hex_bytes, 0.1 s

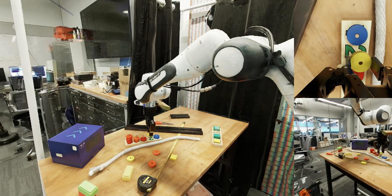R 5 416 776, 0 100 -1, 25 -1 -97, 35. Camera 470, -1 25 97, 100 3 0

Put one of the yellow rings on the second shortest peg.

7FF7E780F800800800C01
